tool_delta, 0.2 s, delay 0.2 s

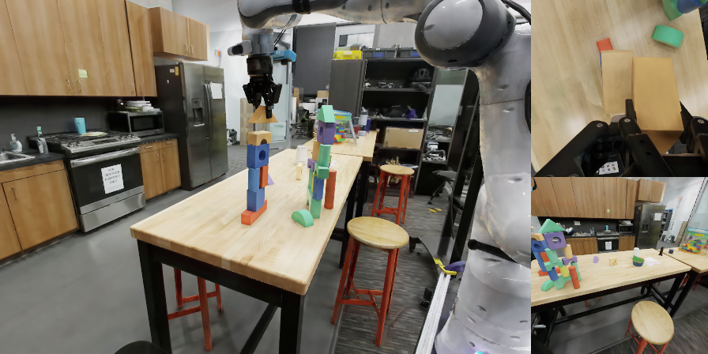R -3 57 817, 11 99 10, 75 -1 -66, 38. Camera 422, 1 30 95, 100 -2 0

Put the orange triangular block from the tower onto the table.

R475576524500502514463
